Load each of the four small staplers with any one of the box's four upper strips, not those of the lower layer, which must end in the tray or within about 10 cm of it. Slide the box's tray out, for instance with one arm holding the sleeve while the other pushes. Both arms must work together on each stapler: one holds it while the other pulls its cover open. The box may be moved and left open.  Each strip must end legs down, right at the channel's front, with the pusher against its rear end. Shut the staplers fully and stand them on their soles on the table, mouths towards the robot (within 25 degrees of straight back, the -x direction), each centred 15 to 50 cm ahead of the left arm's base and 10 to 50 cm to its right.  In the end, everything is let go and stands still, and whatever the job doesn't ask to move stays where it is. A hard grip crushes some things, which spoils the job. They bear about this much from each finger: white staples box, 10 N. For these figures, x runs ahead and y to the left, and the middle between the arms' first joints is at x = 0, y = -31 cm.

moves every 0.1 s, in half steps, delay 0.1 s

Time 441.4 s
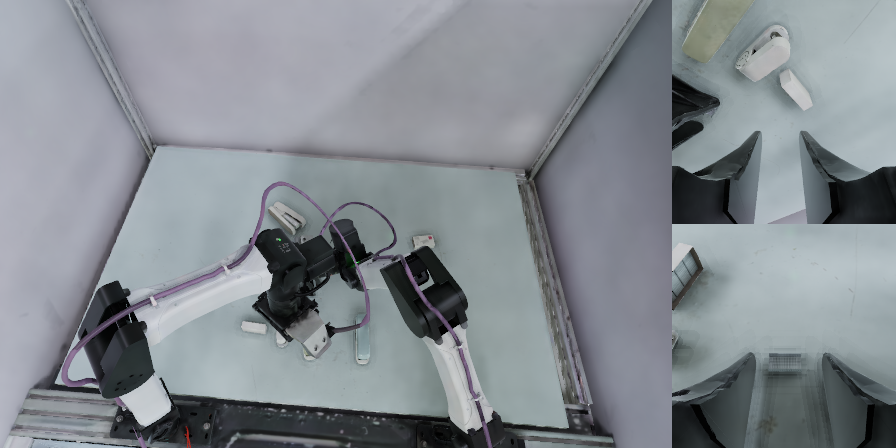C557 R470729357404519481480497598050 L473702325499599488436491424027

L449450521513444509500
L453452521515444509500
L455454522514444507500
L457458522514444507500
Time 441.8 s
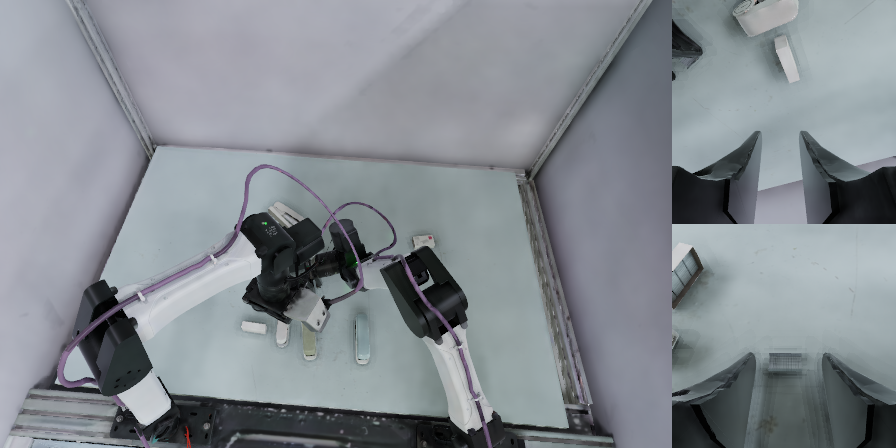C557 R470729357404519481480497598050 L467697330497600493460493409027

L461460524514444507500
L465464526514444507500
L469470526514444507500
L474478529513444509500
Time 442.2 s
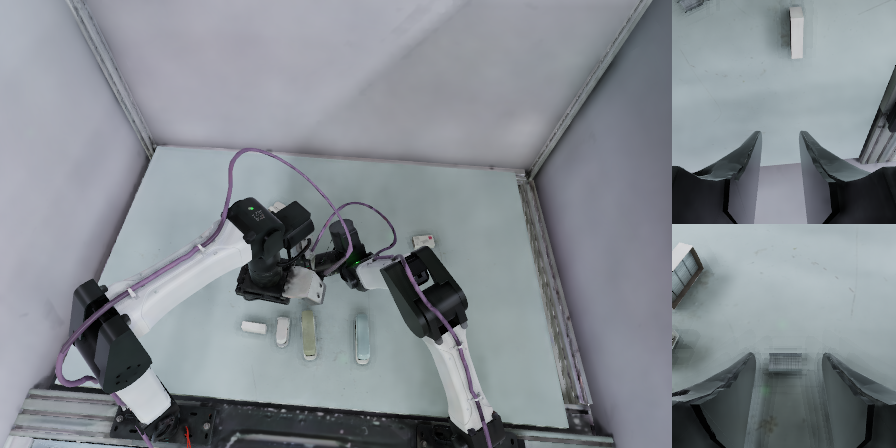C557 R470729357404519481480497598050 L462692335497600499486499401027

L476484531513442509500
L480490533513442509500
L482492533513442509500
L484492535515444509500
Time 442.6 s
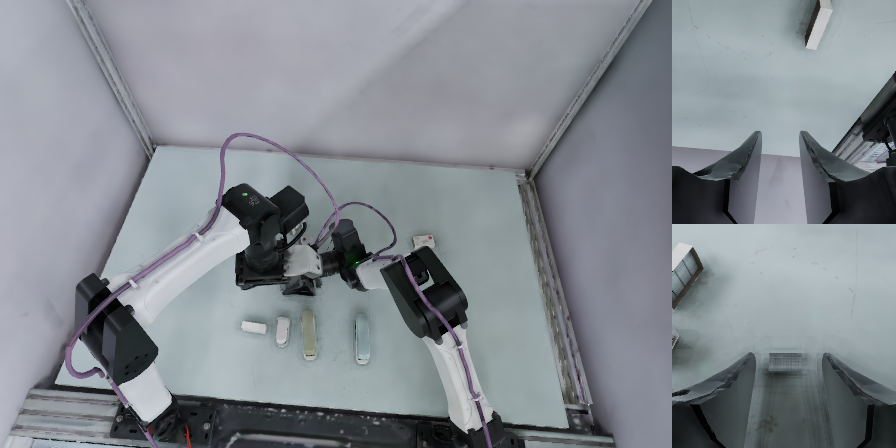C557 R470729357404519481480497598050 L459690340494600503513504401027

L486494537514444507500
L486496537514442507500
L486494537516442507500
L486494537516442507500
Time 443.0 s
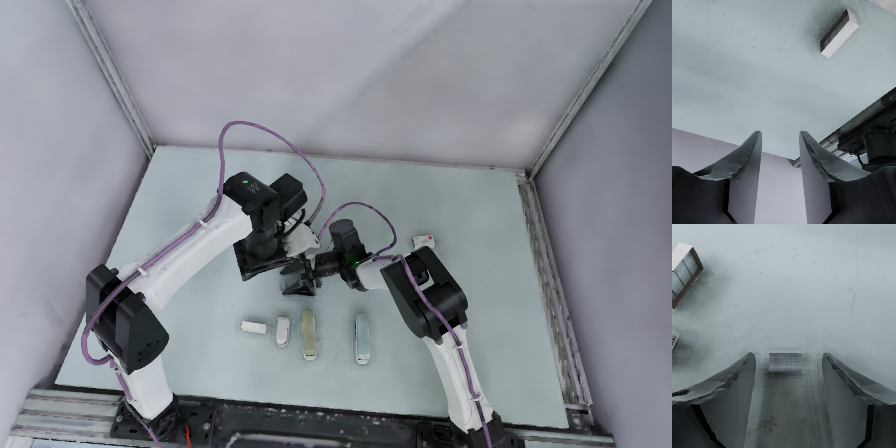C557 R470729357404519481480497598050 L458690346490599507539510409027

L486494537518444507500
L486494537518444507500
L484494537518444507500
L486494539518442507500
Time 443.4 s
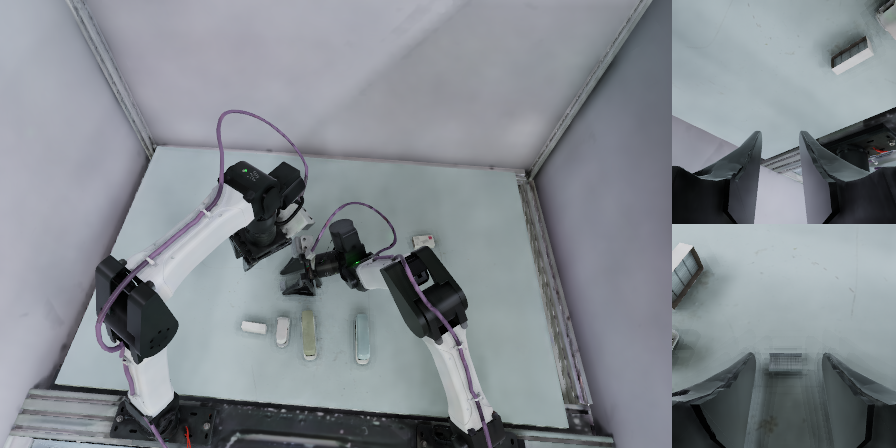C557 R470729357404519481480497598050 L456690351486598511562517423027

L484494539518442507500
L484494539520442507500
L484494539520444507500
L484492539522444507500
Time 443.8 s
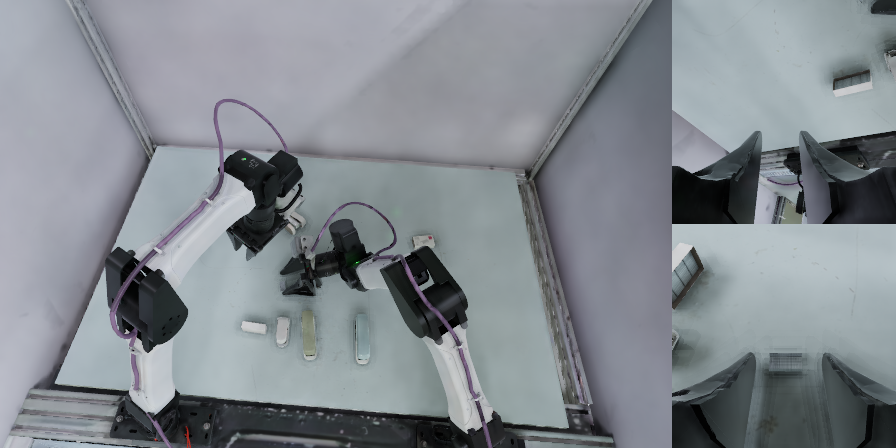C557 R470729357404519481480497598050 L455690357482597514580523444027

L484492541522444505500
L484496541524444505500
L484496543524442505500
L490500545526442505500
